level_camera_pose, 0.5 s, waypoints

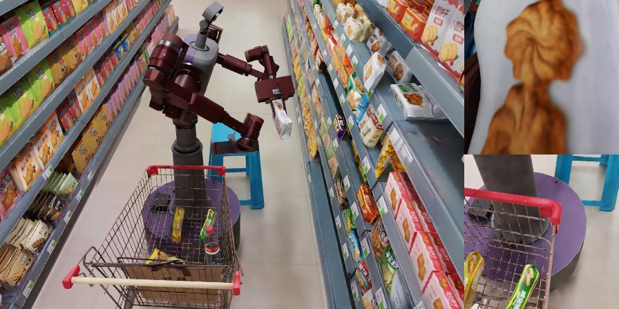R -15 900 1349, -20 60 77, 98 6 21, 92. L 207 853 1555, 19 71 -68, -98 12 -15, 40. Base. Head -8 34. Camera 921, 0 56 83, 100 0 0
R496725587480560577598506521092 L552713639519571432402512485040 B500500500 E500500

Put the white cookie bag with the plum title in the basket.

R526709596494569572599495513091 L541726627518570431402515489033 B500500499
